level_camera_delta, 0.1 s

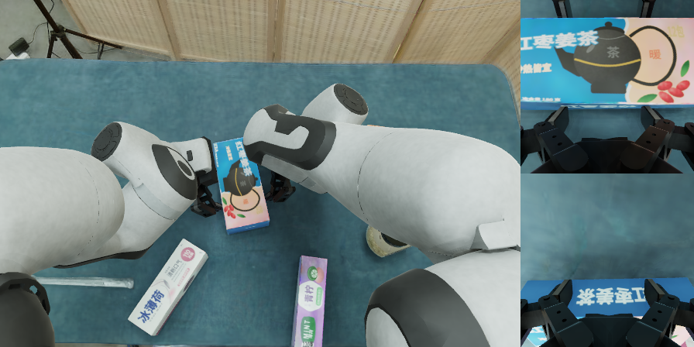R 17 827 303, -42 90 -10, 20 -1 -98, 81. L -94 827 280, 42 90 7, 21 -2 -98, 83. Camera 852, 1 93 36, 100 -1 0

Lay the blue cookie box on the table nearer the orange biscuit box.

R504504508501500502501 L494504508502500499501
